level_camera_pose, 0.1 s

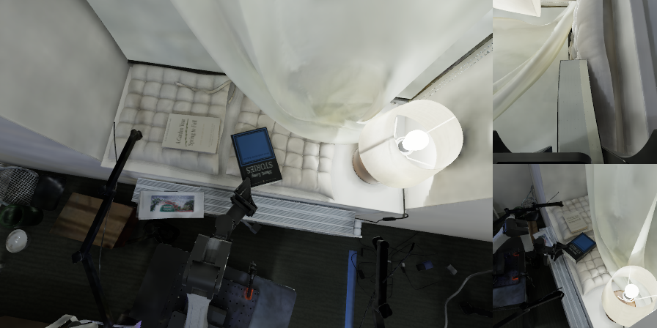R -2 962 166, 63 10 77, -5 100 -8, 59. Camera 1046, 0 97 24, 100 0 0
R500741291563510577495600492059

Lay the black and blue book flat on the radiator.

R500741291563510577495600492017
